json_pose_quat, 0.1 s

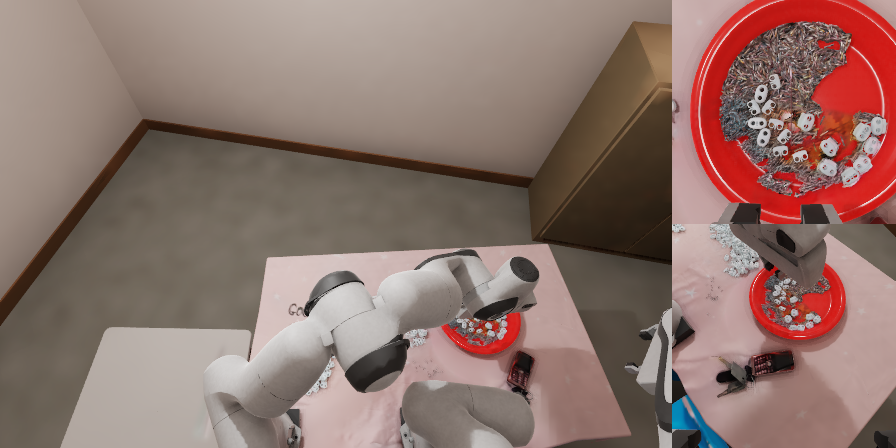R 113 -625 370, 21 24 -95, 74 -67 0, 78. L 281 -403 150, -1 0 -100, 10 -99 0, 19. Camera -107 20 1199, 57 1 -82, -1 -100 -2
{"right": {"position": [0.113, -0.625, 0.370], "rotation": [0.066, -0.902, -0.401, -0.148], "gripper": 0.078}, "left": {"position": [0.281, -0.403, 0.150], "rotation": [0.001, -0.999, -0.052, 0.005], "gripper": 0.019}}

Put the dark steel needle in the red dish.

{"left": {"position": [0.282, -0.405, 0.149], "rotation": [0.001, -0.999, -0.052, 0.003], "gripper": 0.021}}
